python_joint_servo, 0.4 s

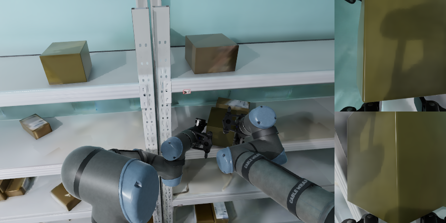R joints -70 -85 -118 -28 77 -63, 597 -285 61, 66 1 -76, 74 -20 64, 48. L joints -112 -114 -108 23 80 87, 629 -145 60, 80 -51 -32, -33 9 -94, 47. Camera -181 -5 696, 83 4 -55, 3 -100 -2
right.servo_j([-1.221, -1.478, -2.057, -0.493, 1.350, -1.105])
right.gripper.move(0.048)
left.servo_j([-1.953, -1.992, -1.879, 0.399, 1.392, 1.525])
left.gripper.move(0.047)

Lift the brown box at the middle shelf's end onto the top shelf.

right.servo_j([-1.219, -1.463, -2.030, -0.527, 1.353, -1.105])
right.gripper.move(0.047)
left.servo_j([-1.957, -1.968, -1.865, 0.366, 1.389, 1.524])
left.gripper.move(0.046)
